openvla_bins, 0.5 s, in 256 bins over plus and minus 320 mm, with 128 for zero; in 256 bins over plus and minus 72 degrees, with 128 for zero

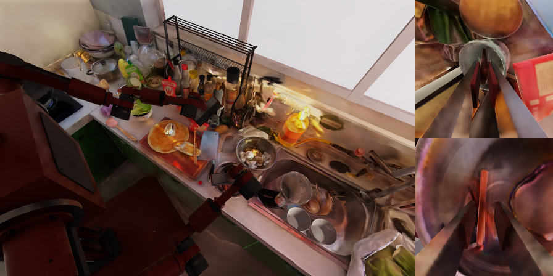R 89 209 908, -3 34 94, 99 -8 6, 24. L 29 -112 1085, 30 24 92, -72 69 5, 10. Camera 910, 0 -56 -83

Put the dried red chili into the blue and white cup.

128 130 135 128 128 128 59 131 132 139 128 128 128 17
